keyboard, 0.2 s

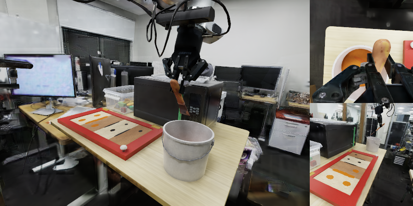R 69 76 423, -19 94 -29, -83 1 56, 23. Camera 354, 1 27 96, 100 -5 0

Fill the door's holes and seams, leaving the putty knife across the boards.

> d8 f42 s1 x23
